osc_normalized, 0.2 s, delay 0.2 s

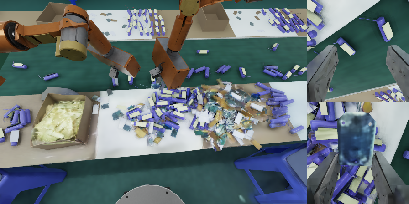R 619 -79 160, -9 18 -98, 96 27 -3, 23. L 681 47 170, 25 -26 -93, 60 80 -6, 36. Base. Head -6 62. Camera 296 -5 624, 47 -8 -88, -9 -99 4

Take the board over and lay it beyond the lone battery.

[0.136, 0.161, 0.139, 0.053, 0.016, 0.169, 0.59, -0.082, -0.039, 0.155, -0.069, -0.106, -0.164, 0.15, 0.000, 0.000, 0.000, 0.000, 0.000]
